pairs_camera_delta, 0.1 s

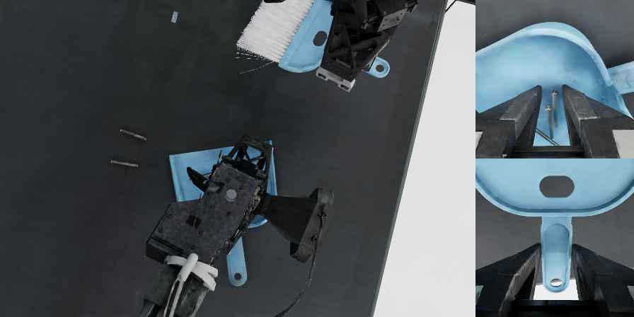R 159 -144 624, 9 18 98, 50 -86 11, 24. L -2 55 677, 1 12 99, -39 92 -11, 16. Camera 693, -1 -14 -99

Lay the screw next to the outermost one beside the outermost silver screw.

R: position x=+0 y=+0 z=+0 grip=-24 | L: position x=-1 y=+1 z=+2 rotation rx=-0.5 ry=-0.2 rz=+0.1 grip=-2
